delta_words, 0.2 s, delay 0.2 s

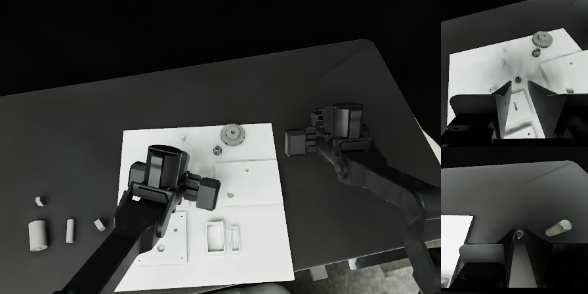R 240 729 410, -6 71 71, 100 0 8, 14. L -83 702 283, 16 76 63, 97 0 -24, 29. Camera 758, 0 89 45, 100 0 0

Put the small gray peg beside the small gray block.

R left 1 up 7 near 1 tipaway 0 open 13 L right 4 down 21 away 17 tipaway 0 close 1
